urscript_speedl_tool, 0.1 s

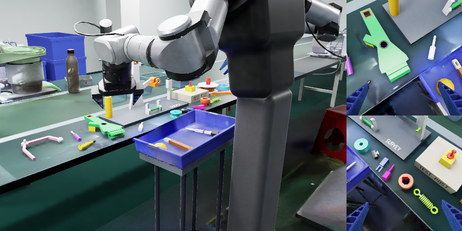R 236 299 1506, -69 72 -3, -4 0 100, 103. L -189 333 1074, -13 78 61, 96 -5 26, 103. Camera 473, 0 33 94, 100 -1 0

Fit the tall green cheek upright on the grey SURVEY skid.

speedl(in_tool([0.000, 0.000, 0.000, 0.00, 0.00, 0.00]), a=5) # right
rq_move(0) # right
speedl(in_tool([-0.010, -0.069, 0.152, 0.18, -0.44, -0.53]), a=5) # left
rq_move(0) # left
